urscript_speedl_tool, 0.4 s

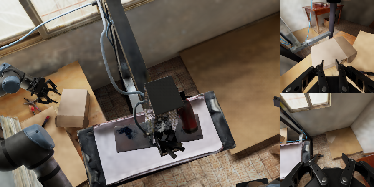R 571 1025 340, -6 88 47, 99 -2 17, 88. L -458 1438 469, 67 70 -24, -34 -1 -94, 46. Camera 1587, 0 95 33, 100 0 0

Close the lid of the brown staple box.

speedl(in_tool([0.000, 0.000, 0.000, 0.00, 0.00, 0.00]), a=5) # right
rq_move(0) # right
speedl(in_tool([0.004, 0.004, -0.015, 0.00, -0.02, 0.00]), a=5) # left
rq_move(1) # left
